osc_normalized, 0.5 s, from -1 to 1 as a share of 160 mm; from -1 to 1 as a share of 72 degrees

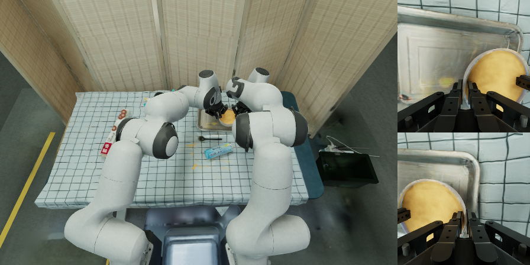R 666 -272 62, -4 19 -98, 1 -98 -19, 7. L 662 -159 61, -2 -26 -97, 4 -97 26, 7. Camera -110 -26 1099, 54 -1 -84, -1 -100 1

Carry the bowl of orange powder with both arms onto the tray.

[-0.005, 0.002, -0.002, 0.000, -0.002, 0.002, 1.00, 0.000, -0.001, -0.006, -0.004, 0.002, 0.001, 1.00]
